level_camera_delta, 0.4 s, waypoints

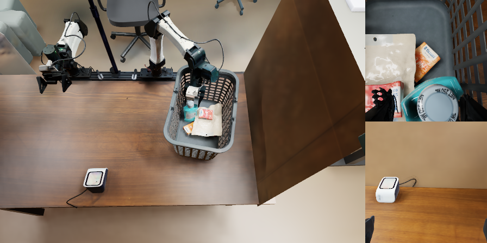R -636 980 670, 9 -1 -100, -100 2 -10, 104. L 64 1000 613, -14 82 -56, -97 -1 23, 62. Camera 1192, 1 89 45, 100 -1 0

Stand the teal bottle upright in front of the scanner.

R500500500 L493504500502500501438
